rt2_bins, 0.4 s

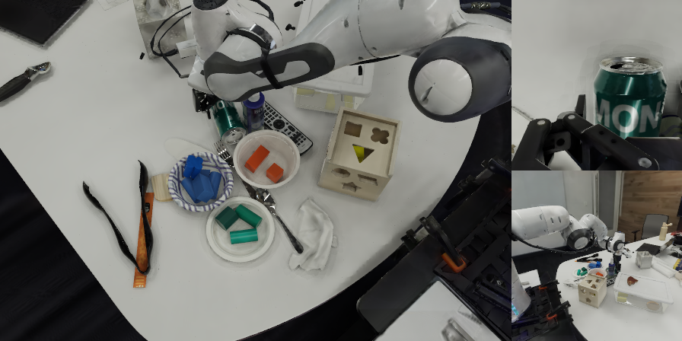R 736 163 34, -3 0 -100, -36 -93 1, 88. Camera 219 508 918, 34 -30 -89, -65 -76 0

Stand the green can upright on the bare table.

0 127 128 127 127 127 127 92
